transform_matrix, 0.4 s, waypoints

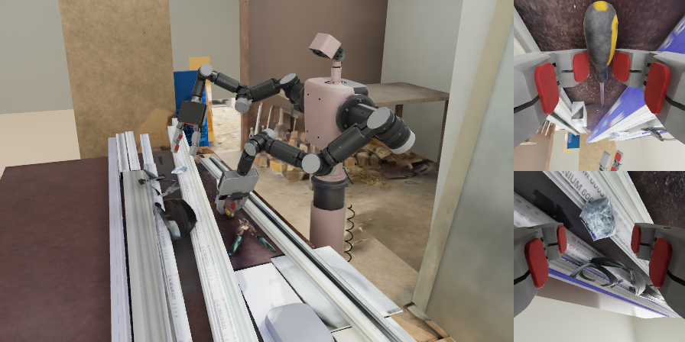R 531 -567 144, 35 31 -88, -66 75 0, 94. L 442 -92 16, 7 -56 -83, 100 3 7, 26. Camera 946 1678 866, -32 -88 -34, -94 34 0
right matrix: -0.662 -0.662 0.350 0.531 -0.585 0.749 0.311 -0.567 -0.468 0.002 -0.884 0.144; gripper: 0.094
left matrix: 0.011 0.997 0.073 0.442 0.829 0.031 -0.558 -0.092 -0.559 0.067 -0.827 0.016; gripper: 0.026

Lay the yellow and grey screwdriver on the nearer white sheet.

right matrix: -0.665 -0.662 0.345 0.530 -0.583 0.749 0.314 -0.566 -0.467 0.008 -0.884 0.142
left matrix: 0.019 0.997 0.072 0.443 0.833 0.024 -0.553 -0.093 -0.553 0.070 -0.830 0.018; gripper: 0.027
